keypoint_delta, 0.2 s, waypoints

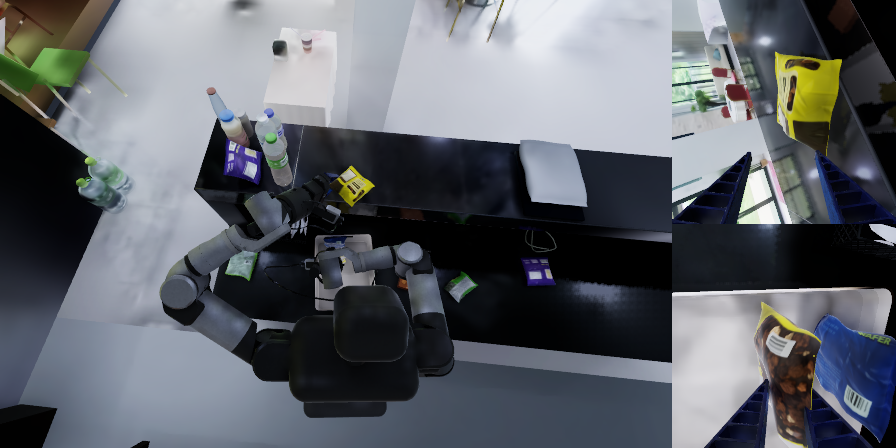R 0 1181 292, -4 94 33, -4 -33 94, 29. L 3 793 445, 62 50 60, -36 86 -35, 61. Camera 1281, 1 93 36, 100 -1 0

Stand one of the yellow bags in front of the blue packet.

R501504499500499504500502496 L500500500498504498502496502
